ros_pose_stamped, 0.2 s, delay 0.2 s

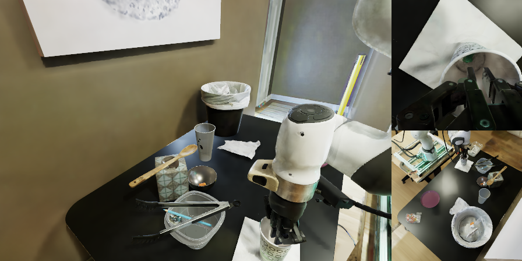R 278 226 93, 0 0 -100, -79 61 0, 16. Camera 224 581 567, 60 -65 -47, -75 -66 -3
pose: {position: {x: 0.2784, y: 0.2258, z: 0.0929}, orientation: {x: -0.441, y: 0.897, z: 0.002, w: 0.001}}
gripper: {position: 0.0162}

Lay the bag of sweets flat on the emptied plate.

pose: {position: {x: 0.2784, y: 0.2247, z: 0.1382}, orientation: {x: -0.443, y: 0.897, z: 0.003, w: 0.001}}
gripper: {position: 0.0563}
